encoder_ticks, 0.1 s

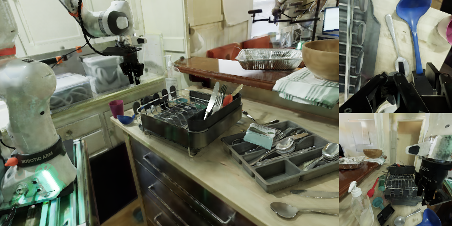R joints 46 2 -5 -133 1 135 8, 387 339 196, 0 0 -100, -53 85 1, 33. Camera 182 -657 484, 31 85 -43, 92 -39 -10
2569,2075,1995,538,2054,3589,2142,33

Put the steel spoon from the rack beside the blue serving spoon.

2569,2073,1994,535,2047,3591,2143,33
